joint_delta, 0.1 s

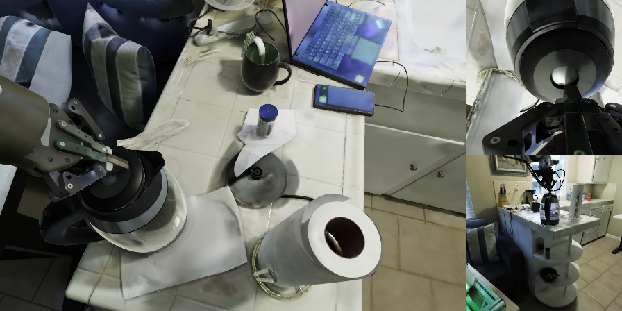R joints -2 3 -3 -104 8 131 -21, 681 -37 559, 41 8 -91, -20 98 0, 0. Camera 834 -187 876, 2 45 -89, 100 -3 1

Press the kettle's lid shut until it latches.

R502520502508502522501500
